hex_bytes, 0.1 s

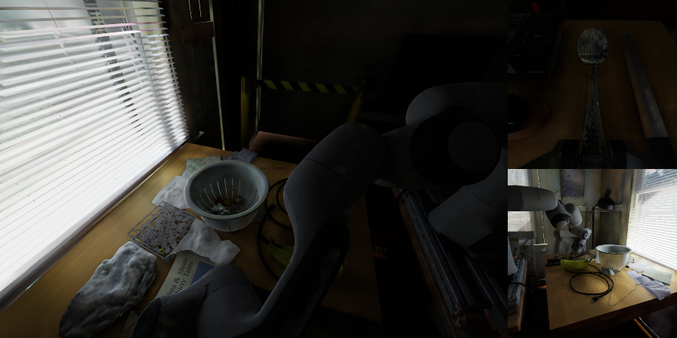R 14 577 40, 57 81 -14, -25 1 -97, 22. Camera 607, 1 63 77, 100 -1 0

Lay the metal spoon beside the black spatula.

7E780681E800800800FFF
